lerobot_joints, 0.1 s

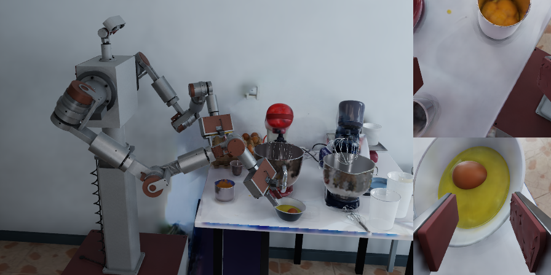R joints 144 -92 -99 -58 0 76 36, 734 -240 92, 59 -2 -81, -37 -89 -25, 38. L joints -126 -93 146 -109 -30 100 -10, 488 53 182, 23 -41 -88, -88 -48 0, 82. Camera 608 -1715 886, -10 93 -34, 99 10 0
{"right_j1.pos": 144.0, "right_j2.pos": -92.3, "right_j3.pos": -99.4, "right_j4.pos": -58.5, "right_j5.pos": -0.3, "right_j6.pos": 76.5, "right_j7.pos": 36.2, "right_grip.pos": 45, "left_j1.pos": -125.8, "left_j2.pos": -92.5, "left_j3.pos": 145.5, "left_j4.pos": -108.9, "left_j5.pos": -29.5, "left_j6.pos": 99.6, "left_j7.pos": -10.0, "left_grip.pos": 98}

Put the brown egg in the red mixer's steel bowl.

{"right_j1.pos": 144.4, "right_j2.pos": -88.7, "right_j3.pos": -101.3, "right_j4.pos": -58.3, "right_j5.pos": 8.7, "right_j6.pos": 74.8, "right_j7.pos": 18.9, "right_grip.pos": 53, "left_j1.pos": -125.8, "left_j2.pos": -92.5, "left_j3.pos": 145.5, "left_j4.pos": -108.9, "left_j5.pos": -29.5, "left_j6.pos": 99.6, "left_j7.pos": -10.0, "left_grip.pos": 98}
